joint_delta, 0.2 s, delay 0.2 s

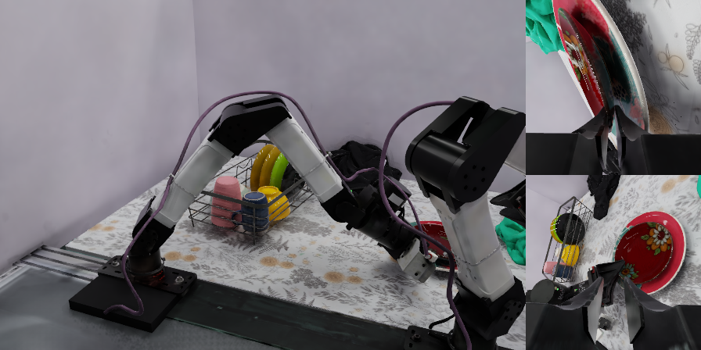R joints -46 62 34 -21 -70 4, 253 -338 181, 83 49 -26, 15 -65 -75, 26. L joints -66 130 78 17 -9 84, 298 -195 34, 49 -66 -57, -32 47 -82, 7. Camera -684 -224 579, 86 35 -38, 37 -93 0

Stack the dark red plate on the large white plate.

R500500500500500500499 L503492548397506496515
